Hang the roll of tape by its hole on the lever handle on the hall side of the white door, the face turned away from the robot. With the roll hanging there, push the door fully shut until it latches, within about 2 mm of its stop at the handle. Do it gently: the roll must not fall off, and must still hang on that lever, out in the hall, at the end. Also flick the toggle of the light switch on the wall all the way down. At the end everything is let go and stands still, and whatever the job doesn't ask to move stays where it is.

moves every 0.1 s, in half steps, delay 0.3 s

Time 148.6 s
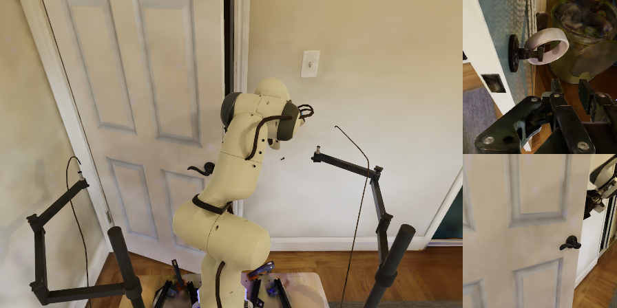C532 R506672536425562524530499595023e515574418

R482448368549484442486
R475450355551484440492
R457458346549484439495
R443464341547484438500
R425470345546486440500
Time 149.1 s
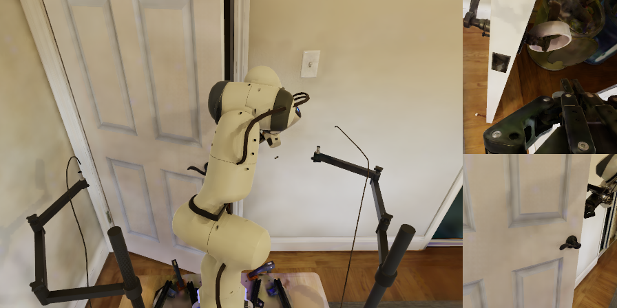C532 R506665527441572538514463592001e505562405

R414472349546486440500
R408478380540488448500
R407482411534488453500
R410488456526492462500
R412492496520492470500
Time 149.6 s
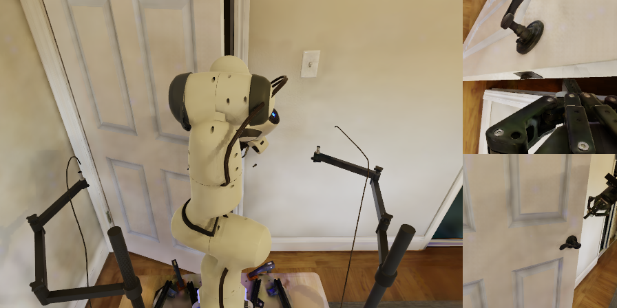C532 R491659509461573556489436576001e489550382

R439498521513494477500
R462500539509496482500
R496502555506500489500
R515506562503500492500
R528508572502502494500
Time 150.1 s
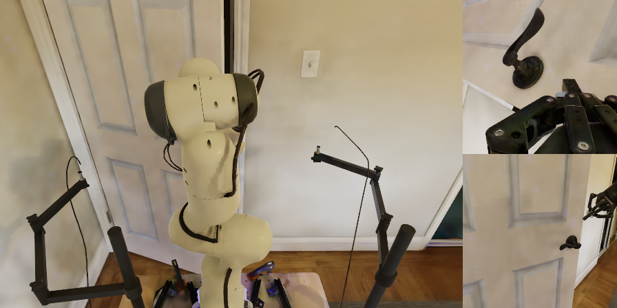C532 R473657507470571564475430566001e483549375

R536508578502500494500
R542506590500500493500
R546506598500500493500
R547504609
R547504614
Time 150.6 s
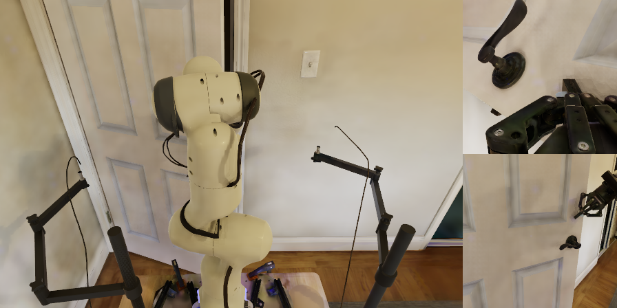C532 R474657516470570565474429565001e485551383

R544504614
R539504613
R535504612
R532504613
R527502613
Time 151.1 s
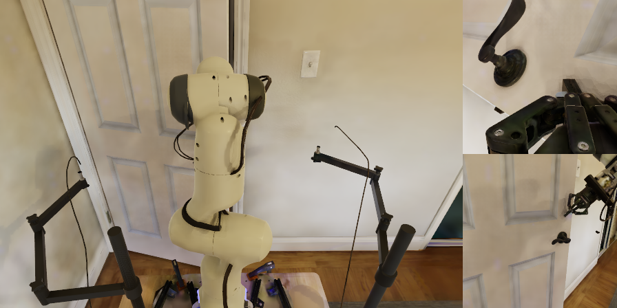C532 R480657535471571564473429565001e489555398

R521502614
R517502613
R515502612
R511504604
R510504596
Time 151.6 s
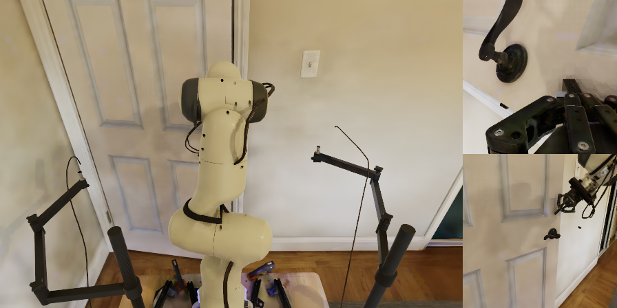C532 R485657553473571565473429565001e493563411

R507502586
R505502576
R503500565
R502500557
R502500547
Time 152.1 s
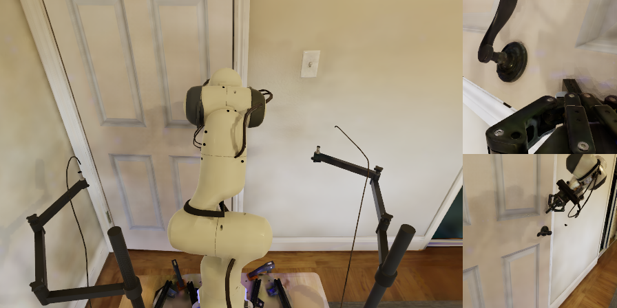C532 R486658569473570566473429565001e493571421

R502500537
R501500531
R502500527
R503500520
R502500514
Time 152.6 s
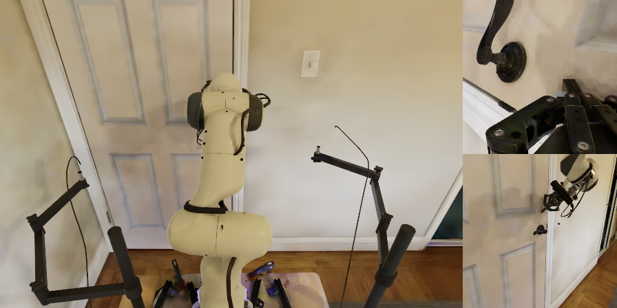C532 R486658577472570566473429565001e493576427

R502500507
R500500500500500500500
hold
hold
hold
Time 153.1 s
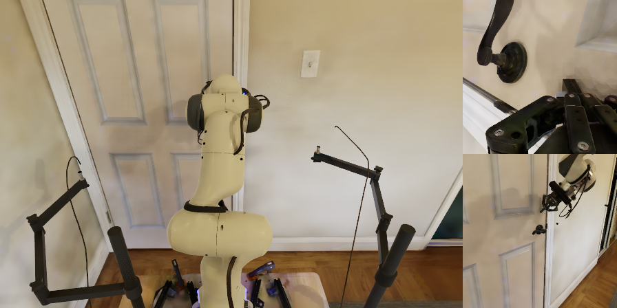C532 R486658578472570566474429565001e493576427

R510484470
R522466441
R545440421504502501500
R562418402508504499500
R588392401516506499500
R603378405520510500500
R612370409523512500500
R617372413523514500500
R615376419524514498500
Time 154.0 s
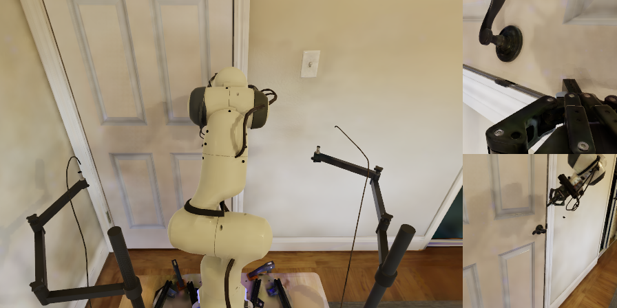C532 R497647572473565571478424561001e496570420

R611380424524512501500
R611386434524510501500
R611388441524510501500
R615392452524510501500
R618396461526510502500
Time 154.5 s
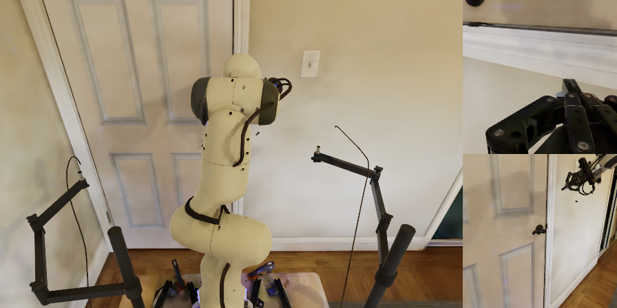C532 R524620562481549585487413547001e500560405

R621398477526510502500
R625398488528510503500
R630400501529512502500
R633402511529512502500
R636408523529512502500
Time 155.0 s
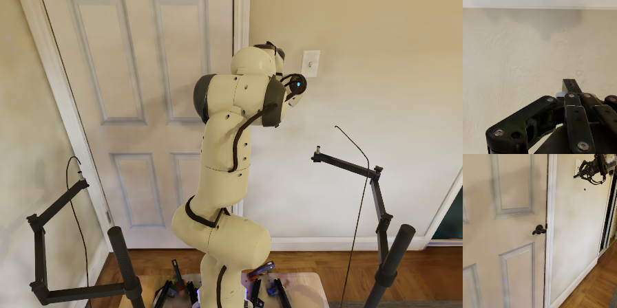C532 R546602557488536593493407535001e502557399

R640414531529512502500
R642420538529512502500
R642422541527512501500
R624434549522508501500
R604444555517506501500
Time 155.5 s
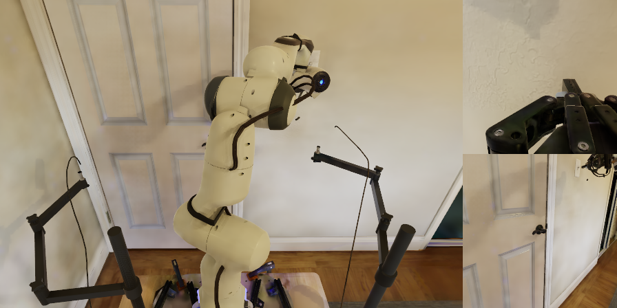C532 R573582558498517599499401517001e509560402

R576460558512502501500
R556472558507500500500
R540484550
R530488543
R520492530
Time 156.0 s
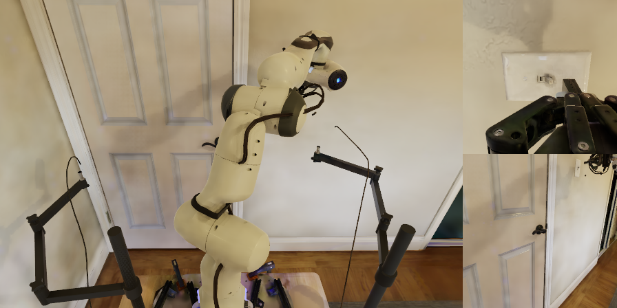C532 R591573565502506600501400506001e517569411

R513494520
R507496510
R505498506
hold
hold
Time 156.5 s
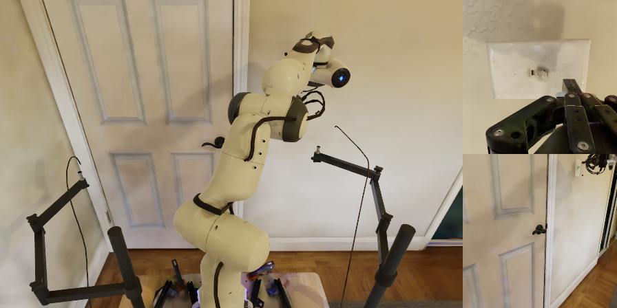C532 R594572570502505600501400505001e521575417

R500504500
R498504499
R500502497
hold
hold
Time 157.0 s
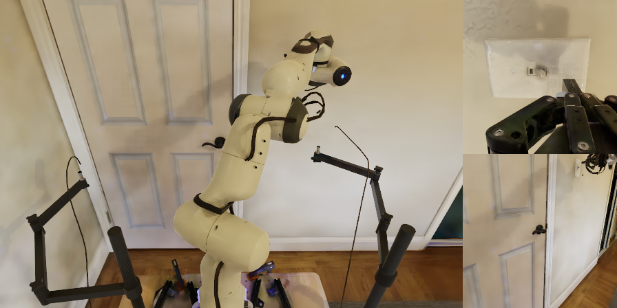C532 R595571571502506600500400506001e521576418

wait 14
R492506507
R488512516
R483516525
R483518532
R490518533
R500516533
R508508526
R513502523
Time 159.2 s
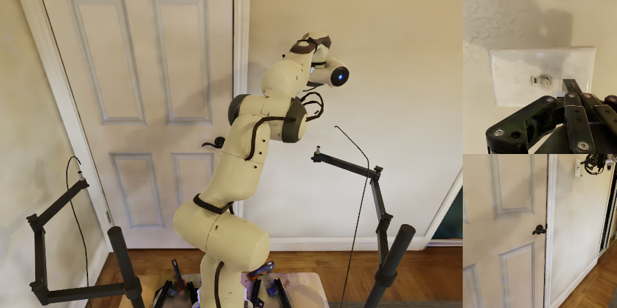C532 R591573573500507600501400507001e521577419

R514498518503506500500
R514496518503506500500
R513496515503506500500
R513498515503506500500
R511502516
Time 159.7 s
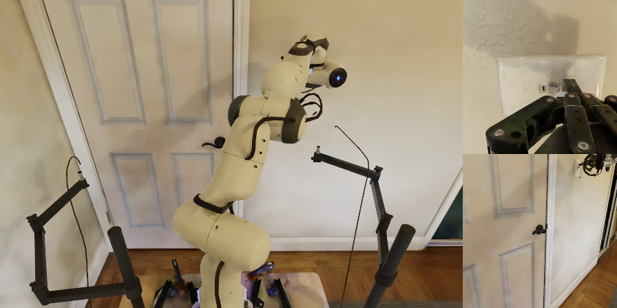C532 R591575574499507600501400507001e521578420

R509504512
R504510511
R502518507
R501526506
R501532506
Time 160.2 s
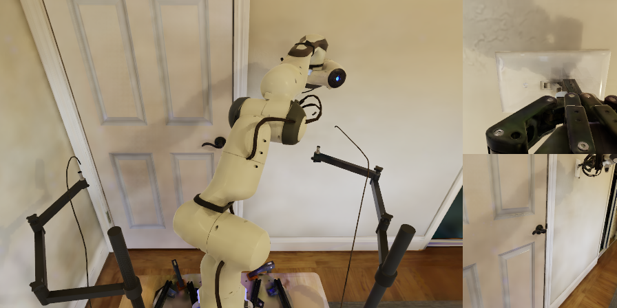C532 R592576576502507600501400507001e521580421

R499538504
R500544503
R500550503
R499554502
R499550492
R499544484
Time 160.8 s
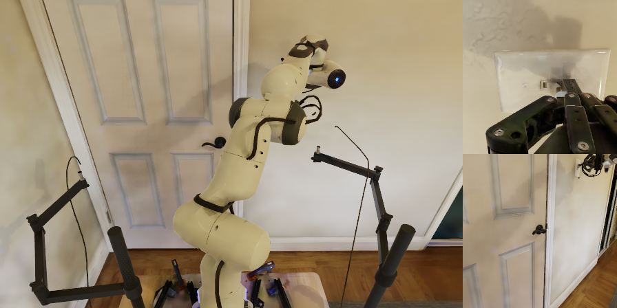C532 R593575576502505600501400505001e522580421

R498532463497500498523
R496522446497500498523
R491510440497498498520
R484492435498498499540
R479484436500496500540
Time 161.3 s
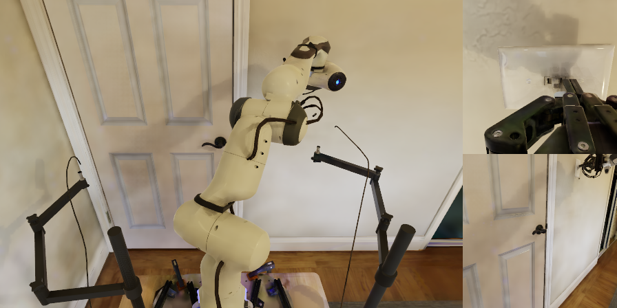C532 R594579574503506600501400506013e522579420

R475478438501496498540
R472478441503494500540
R473480447504494498540
R472482451504494498538
R474484455504494498529
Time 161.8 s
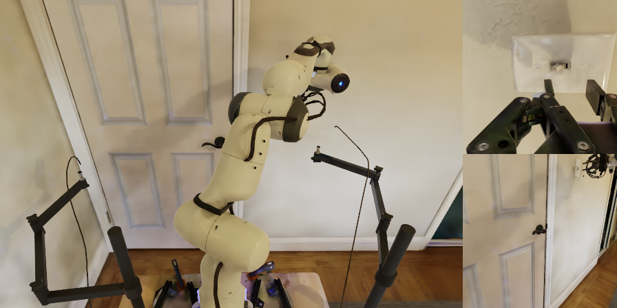C532 R596578568504508600501400508046e521574416

R474482455504494498519
R476482456504494498510
R476482462504496498500
R476484469504496498500
R475484473504496498500
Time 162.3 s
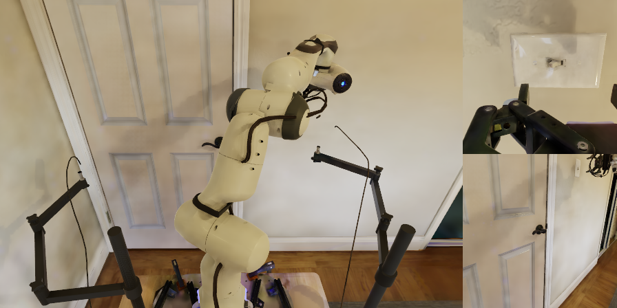C532 R595577564504508600501400508089e520570412

R475486476504496498500
R478486476504496498500
R481490478
R486500482
R491510488
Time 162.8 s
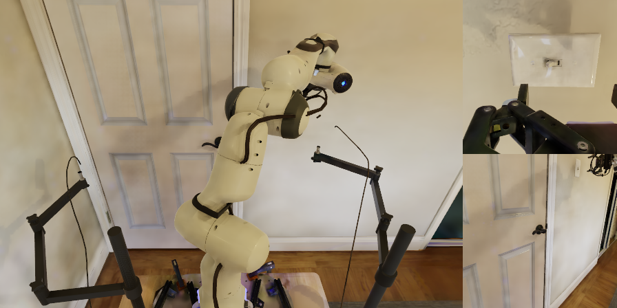C532 R595576562504507600501400507089e519568410

R495514496
R500512503
R504506505
R504500505
R504498505
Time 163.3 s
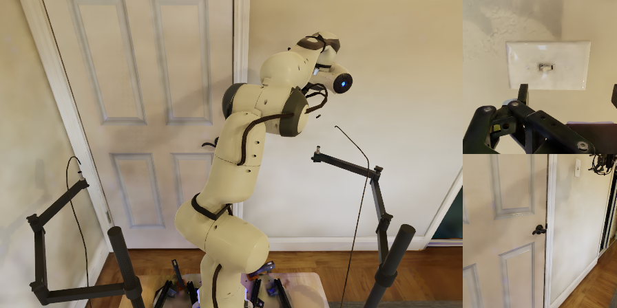C532 R592575559502506600500400506089e517565407

R504496505
R504496505
R504496505
R504496505
R504496505
R504496505
R504498505
R504500505
R504502505
R504504505
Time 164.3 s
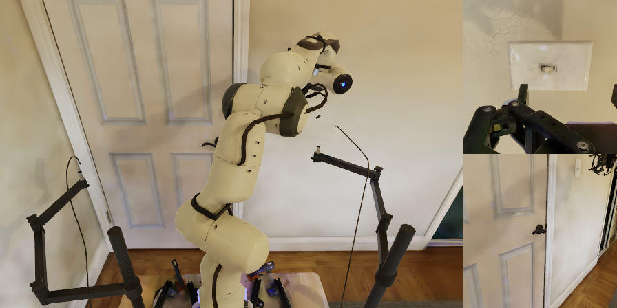C532 R592575559502506600500400506089e517565407

R504504505
R503502502
hold
hold
hold
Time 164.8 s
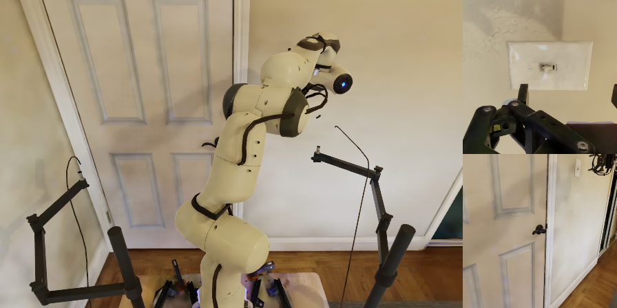C532 R592575560502506600500400506089e517566407

hold
hold
hold
hold
hold
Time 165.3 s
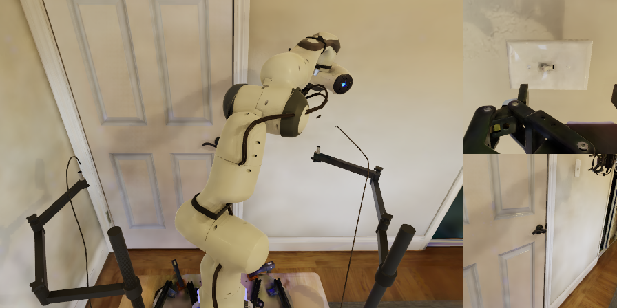C532 R593575560502506600500400506089e518566407

hold
hold
hold
hold
hold
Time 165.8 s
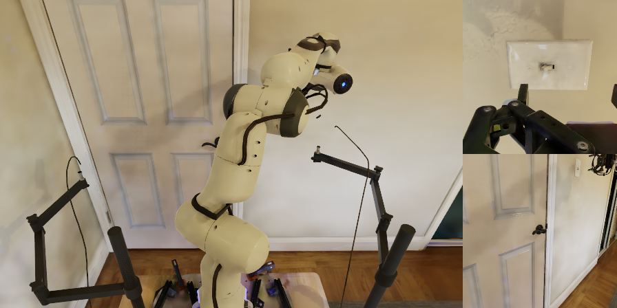C532 R593575560502506600500400506089e518566407

hold
hold
hold
hold
hold
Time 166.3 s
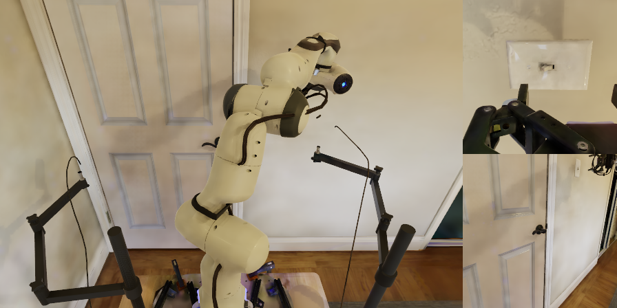C532 R593575560502506600500400506089e518566407

done
